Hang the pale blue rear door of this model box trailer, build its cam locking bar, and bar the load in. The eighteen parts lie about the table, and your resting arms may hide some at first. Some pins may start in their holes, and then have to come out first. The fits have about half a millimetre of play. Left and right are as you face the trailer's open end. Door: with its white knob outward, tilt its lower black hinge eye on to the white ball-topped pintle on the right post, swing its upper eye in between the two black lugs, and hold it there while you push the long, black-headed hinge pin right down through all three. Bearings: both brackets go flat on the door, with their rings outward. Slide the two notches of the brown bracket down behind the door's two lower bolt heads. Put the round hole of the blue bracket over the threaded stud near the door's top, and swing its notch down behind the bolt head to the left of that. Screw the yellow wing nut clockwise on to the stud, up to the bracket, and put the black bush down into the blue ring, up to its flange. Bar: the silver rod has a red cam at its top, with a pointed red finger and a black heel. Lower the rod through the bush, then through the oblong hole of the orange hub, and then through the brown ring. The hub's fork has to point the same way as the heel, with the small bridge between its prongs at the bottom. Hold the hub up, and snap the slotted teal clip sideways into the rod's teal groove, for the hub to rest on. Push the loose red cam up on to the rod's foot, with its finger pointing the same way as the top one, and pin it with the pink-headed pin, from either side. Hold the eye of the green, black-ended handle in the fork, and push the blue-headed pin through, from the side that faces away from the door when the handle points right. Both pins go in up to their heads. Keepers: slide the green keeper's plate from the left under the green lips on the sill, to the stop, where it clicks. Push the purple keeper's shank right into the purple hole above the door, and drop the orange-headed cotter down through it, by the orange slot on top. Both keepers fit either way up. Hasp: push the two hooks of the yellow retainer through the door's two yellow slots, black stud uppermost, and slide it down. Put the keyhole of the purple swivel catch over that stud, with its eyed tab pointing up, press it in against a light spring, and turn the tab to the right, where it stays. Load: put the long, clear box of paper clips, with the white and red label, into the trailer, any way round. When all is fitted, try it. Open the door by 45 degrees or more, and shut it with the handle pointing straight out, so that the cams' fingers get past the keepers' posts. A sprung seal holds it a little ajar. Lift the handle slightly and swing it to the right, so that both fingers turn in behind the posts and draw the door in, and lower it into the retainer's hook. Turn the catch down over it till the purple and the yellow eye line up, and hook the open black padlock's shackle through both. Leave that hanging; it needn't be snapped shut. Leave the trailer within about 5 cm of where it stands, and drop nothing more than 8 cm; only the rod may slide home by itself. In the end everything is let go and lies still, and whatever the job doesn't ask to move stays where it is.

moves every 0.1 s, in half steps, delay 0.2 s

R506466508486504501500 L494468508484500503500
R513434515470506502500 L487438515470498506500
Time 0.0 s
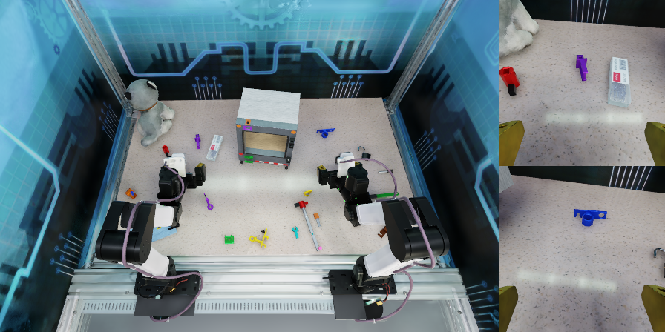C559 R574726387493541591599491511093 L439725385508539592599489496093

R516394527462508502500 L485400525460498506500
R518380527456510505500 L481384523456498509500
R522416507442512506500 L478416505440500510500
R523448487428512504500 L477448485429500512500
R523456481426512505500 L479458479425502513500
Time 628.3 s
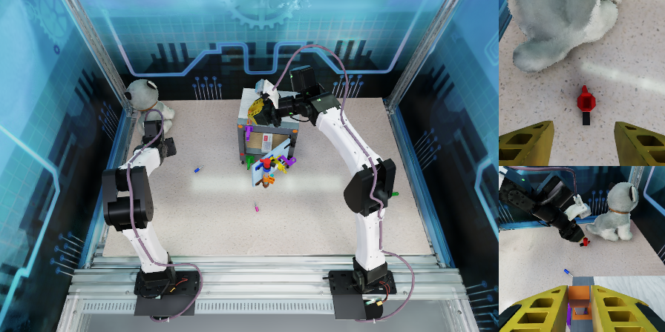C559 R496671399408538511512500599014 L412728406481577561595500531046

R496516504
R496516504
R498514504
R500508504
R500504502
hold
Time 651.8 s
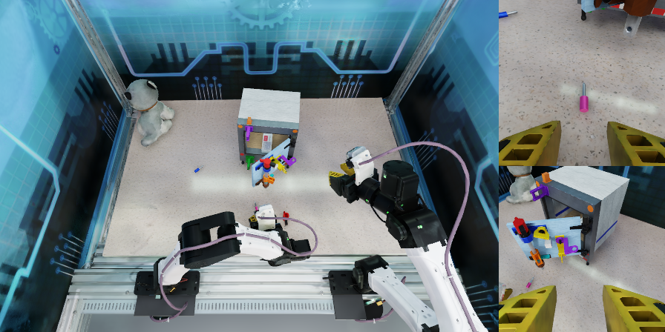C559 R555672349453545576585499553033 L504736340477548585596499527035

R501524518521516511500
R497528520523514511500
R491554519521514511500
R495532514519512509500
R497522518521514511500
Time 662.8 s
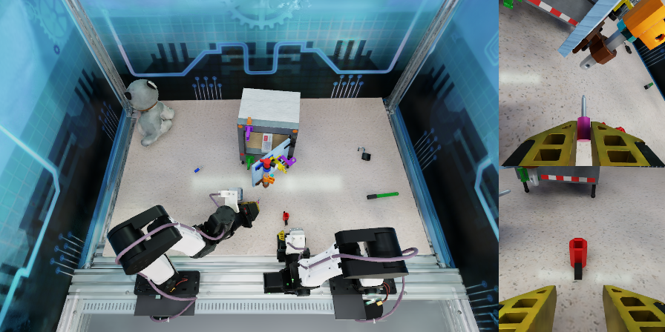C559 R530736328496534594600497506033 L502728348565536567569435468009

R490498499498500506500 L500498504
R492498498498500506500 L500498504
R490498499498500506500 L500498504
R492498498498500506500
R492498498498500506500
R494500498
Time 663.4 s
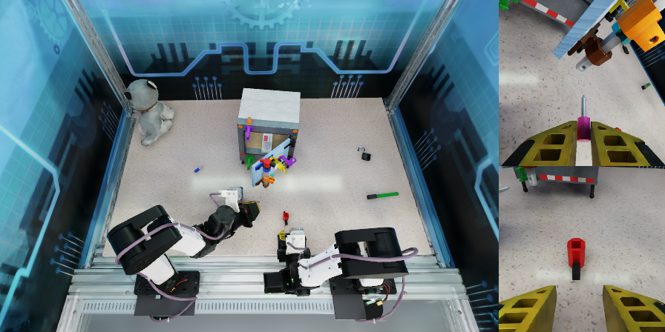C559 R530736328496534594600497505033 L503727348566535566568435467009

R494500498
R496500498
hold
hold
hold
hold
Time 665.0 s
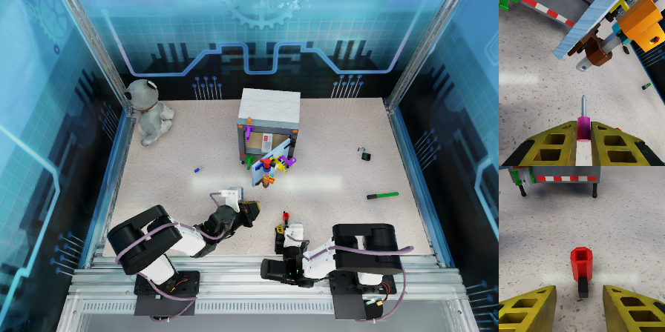C559 R528738335495533594600504504033 L503727348566536566568435467009

R509524513497496490500
R509524515497496490500
R509524513497496490500
R508520507497496490500
R510518501497496490500
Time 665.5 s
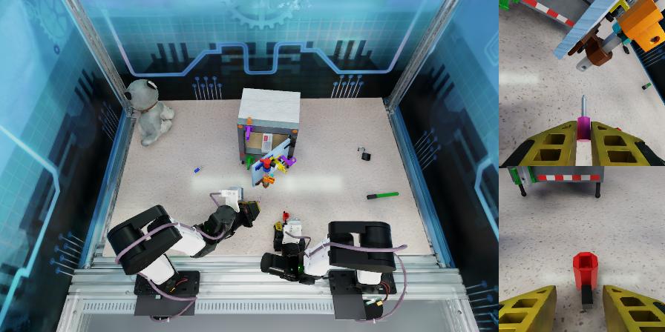C559 R527740338494533594600503505033 L503727348566536566568435467009

R512518499497496490500
R514520499497498490500
R514520499495498490500
R512518499498498492500
R508510500
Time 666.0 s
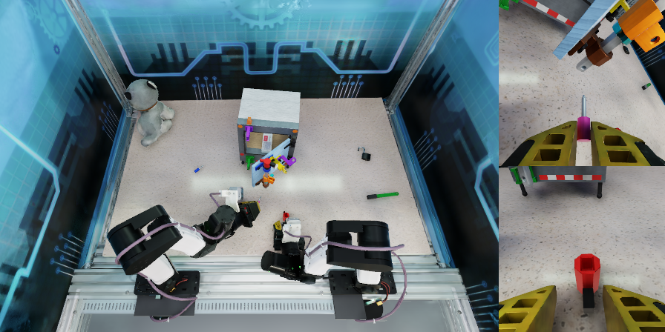C559 R527740338494533594600502506033 L503727348566536566568434468009

R504506500
hold
hold
hold
hold
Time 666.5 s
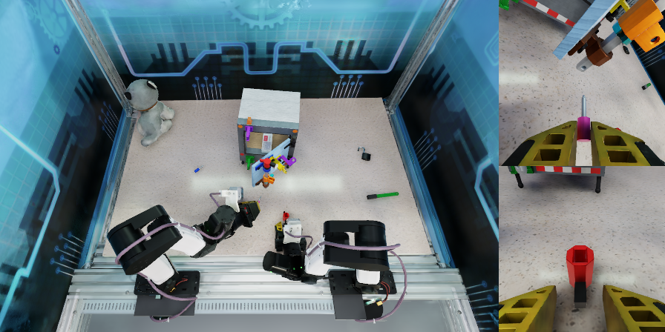C559 R528742338494534594600500507033 L503727348566536566568434468009

R500500500500500500467
R500500500500500500467
R500500500500500500488
R500500500500500500492
R500500500500500500492
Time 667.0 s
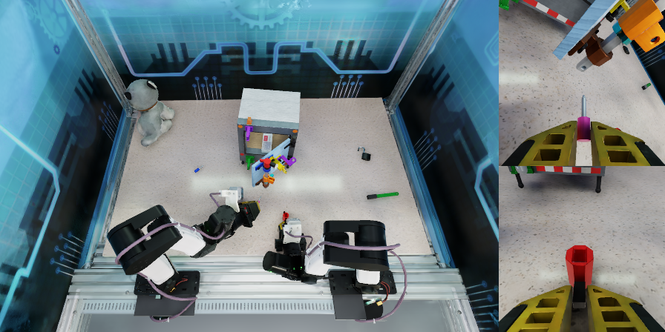C559 R528742338494534594600500507008 L503727348566536566568434468009

R500498500500500500492
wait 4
R501474510500496500492
R501448518500492500492
R502440528500480502492
R492440531502466504492
R486456531502456502492
R474456530502448504492
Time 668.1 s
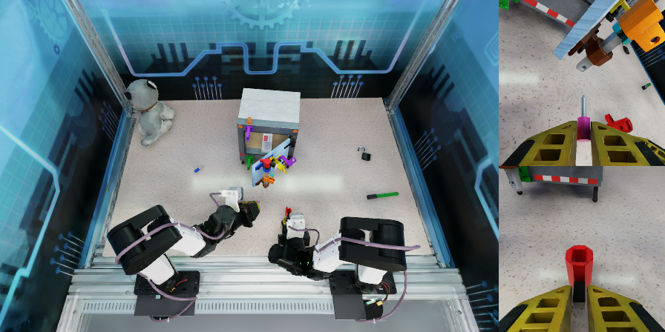C559 R531737341491536593599498510008 L503727348566536566568434468009

R458448529505444512492
R452440527507440516492
R449446523509438515492
R451450521509436513492
R449454515511436513492
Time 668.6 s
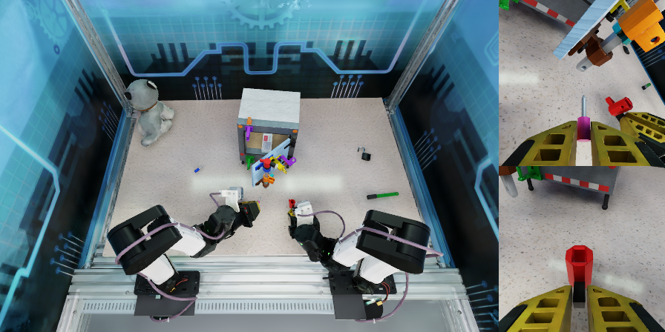C559 R535735348473540587595495531008 L503727348566536566568434468009

R448454509511436515492
R446456505513438515492
R448460503513440515492
R448468501513442515492
R450472503513444515492
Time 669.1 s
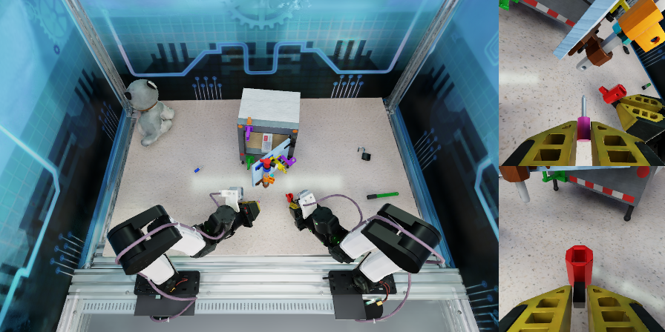C559 R534735354451543576584498555008 L503727348566536566568434468009

R448468507515444515492
R445460515519444517492
R445456519521446519492
R449462517521446517493
R445468515521448517493
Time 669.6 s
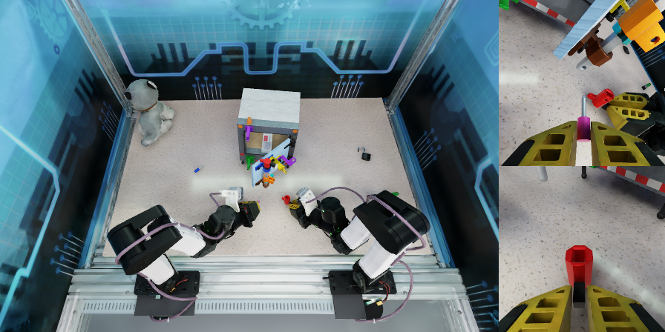C559 R533740355434545560568502573008 L503727348566536566568434468009

R441472518519448515493
R433472518519456515493
R433472516517466513493
R446476507513476511493
R450476507511482509493
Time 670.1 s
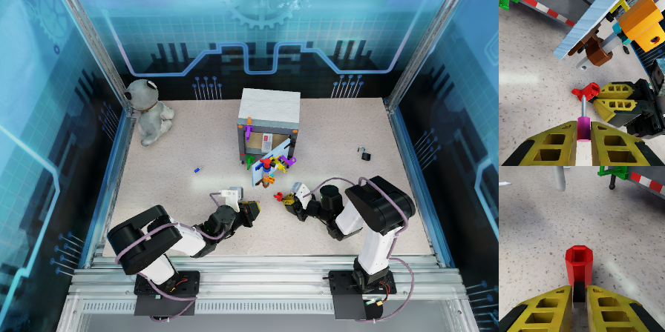C559 R526741359421541546551502586008 L503727348566536566568434468009

R450474509511484509493
R449474513513486509493
R459476511511490509493
R465478510509492509493
R467476514509494509493
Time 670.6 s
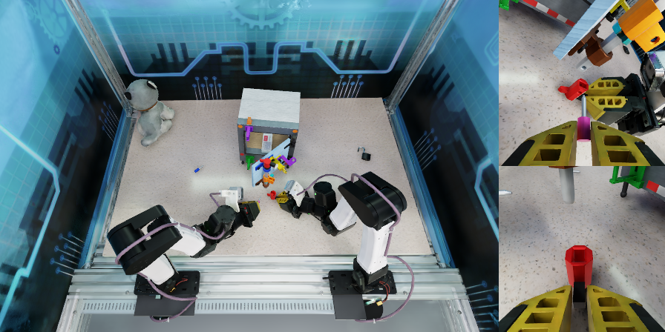C559 R520742360418540541546501589008 L503727348566536566568434468009

R463476518511494509493
R461478518509494509493
R463478518508496507493
R469478514506498508493
R475478512506498508493
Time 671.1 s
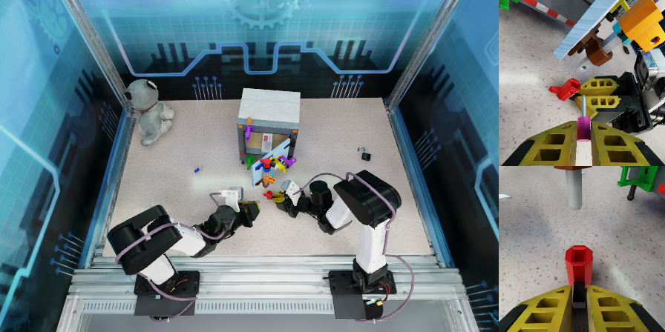C559 R517742361417539540544500590008 L503727348566536566568434468009

R479480511504498508493
R481478511504498508493
R481478511504498508493
R481478511504498508493
R483482509504498508493
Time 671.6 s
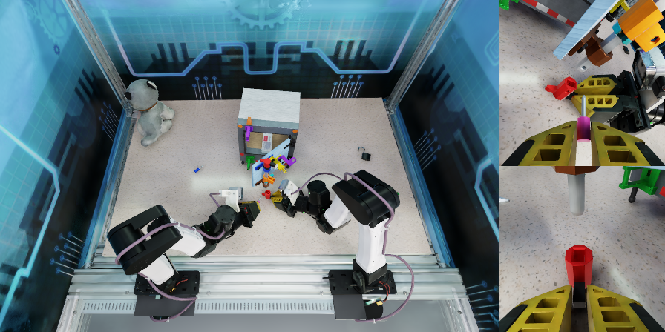C559 R517742362417538541544500590008 L503727348566536566568434468009

R488486505504498506493
R494490502
R496490502
R496490502
R498494500
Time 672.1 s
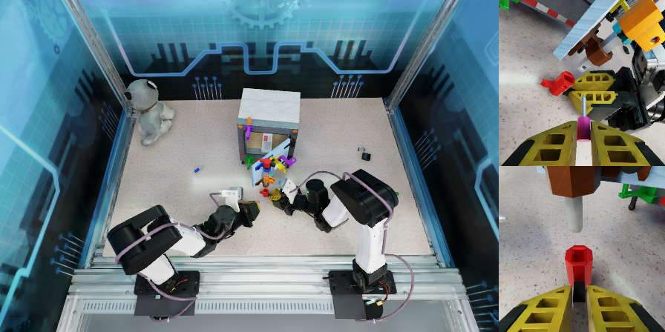C559 R515740363416536541544500590008 L503727348566536566568434468009

hold
hold
hold
hold
hold
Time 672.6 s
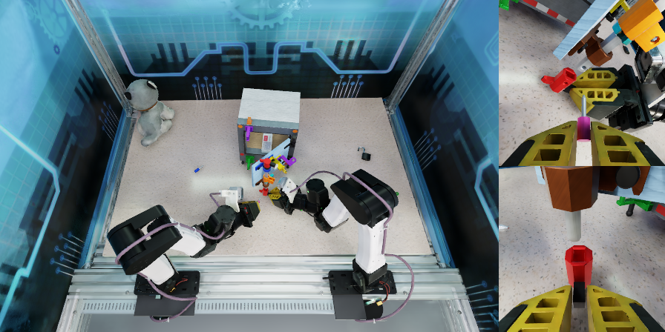C559 R514739363416534541544499590008 L503727348566536566568434468009

hold
R500494498
R500486496
R500480496498500502493
R498472496
R498472496
R500478496
R502488496
R502492496
R502492496
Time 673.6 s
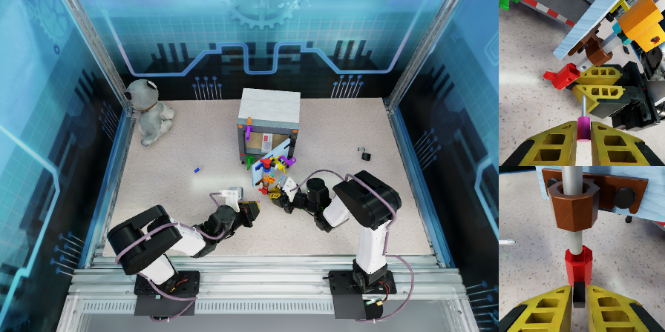C559 R514737363415533541543499590008 L503727348566536566568434468009

R502490496
R502490498
R502494498
R502502496
R502504496
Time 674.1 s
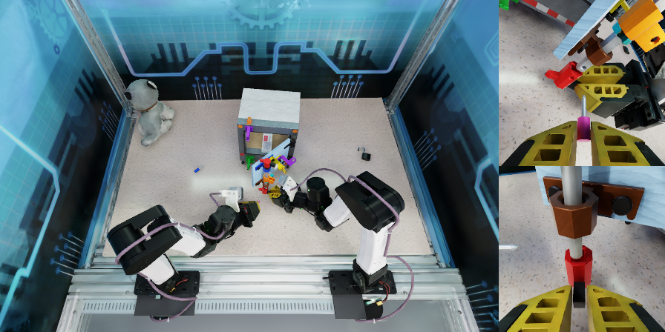C559 R514735363415533541544499590008 L503727348566536566568434468009

R502502498
hold
hold
hold
hold
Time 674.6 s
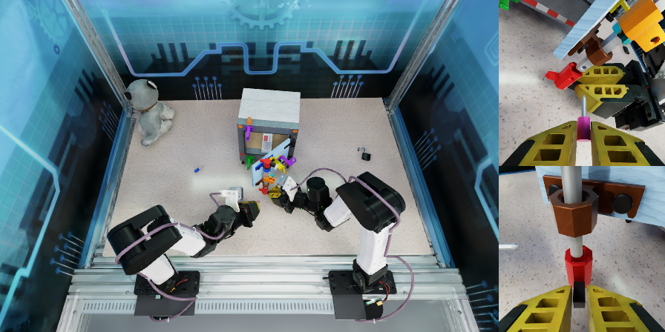C559 R514736363415534541543500590009 L503727348566536566568434468009

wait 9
R500496500
R500490500
R498486500
R500488498
hold
R502506498
R502510498
R502510498
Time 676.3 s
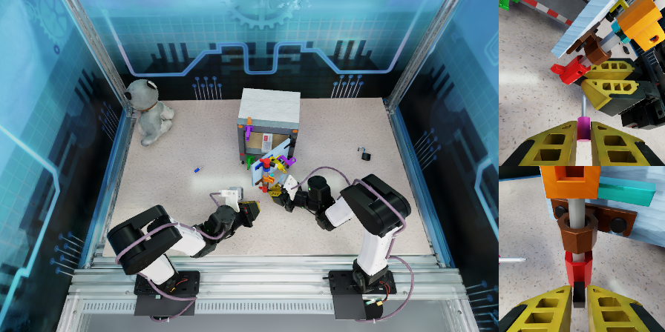C559 R514732363415532541543499590009 L503727348566536566568434468009

R500510498
R500508500
R500506500
R500506500
hold
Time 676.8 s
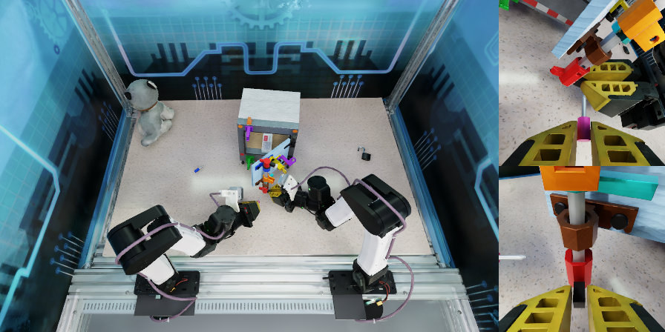C559 R514733363415533541543500590009 L503727348566536566568434468009

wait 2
R500496502
R500488502
R500482502
R498474504
R498478504
